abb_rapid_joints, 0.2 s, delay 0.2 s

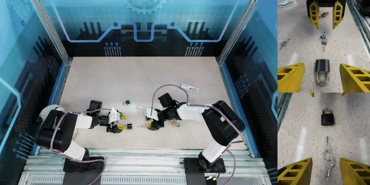R joints 35 97 44 -10 -38 -48, 214 -25 46, -8 71 -70, 100 7 -4, 39. L joints -12 88 22 8 60 53, 210 112 59, 7 -90 -43, -100 -9 2, 52. Camera -166 19 938, 55 1 -83, 1 -100 -1
T_ROB_R: MoveAbsJ [35.3,96.6,43.5,-10.2,-37.8,-48.3], vmax, fine, tool0;
T_ROB_R: g_MoveTo 38.5;
T_ROB_L: MoveAbsJ [-11.8,87.7,21.6,8.0,60.1,52.8], vmax, fine, tool0;
T_ROB_L: g_MoveTo 52.1;

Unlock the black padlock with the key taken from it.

T_ROB_R: MoveAbsJ [35.4,97.1,44.1,-8.4,-39.3,-48.5], vmax, fine, tool0;
T_ROB_R: g_MoveTo 38.9;
